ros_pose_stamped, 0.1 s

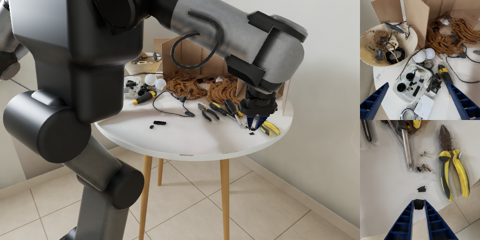R 372 -339 43, 18 17 -97, 68 -73 0, 18. L 332 312 193, 77 -23 -59, -26 -97 3, 101. Camera -418 -636 525, 69 54 -49, 62 -79 0
right_pose: {position: {x: 0.3724, y: -0.3390, z: 0.0430}, orientation: {x: -0.923, y: -0.363, z: -0.117, w: 0.045}}
right_gripper: {position: 0.0180}
left_pose: {position: {x: 0.3323, y: 0.3120, z: 0.1925}, orientation: {x: 0.886, y: -0.110, z: 0.444, w: 0.074}}
left_gripper: {position: 0.1010}

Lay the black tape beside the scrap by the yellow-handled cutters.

right_pose: {position: {x: 0.3711, y: -0.3389, z: 0.0360}, orientation: {x: -0.923, y: -0.364, z: -0.115, w: 0.045}}
right_gripper: {position: 0.0000}
